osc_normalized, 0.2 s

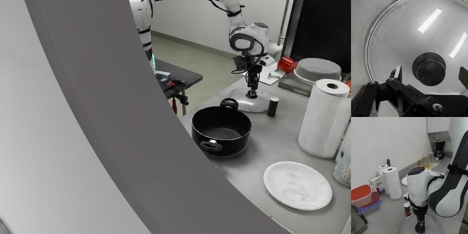R 440 349 60, 0 -1 -100, -62 79 -1, 88. Camera 1006 -903 781, -54 63 -56, 76 65 0

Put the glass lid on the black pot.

[0.001, -0.002, 0.005, 0.000, 0.000, 0.000, -0.91]
